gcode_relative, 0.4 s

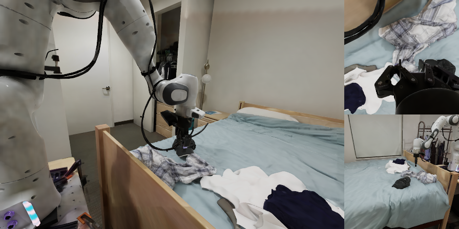R 541 -80 159, 1 3 -100, 38 93 3, 63. Camera 90 -509 487, 64 73 -26, 76 -64 7

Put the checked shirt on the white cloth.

G91 G1 X-0.6 Y-4.0 Z-13.4 A0.6 B-0.3 C-0.1 S81.9
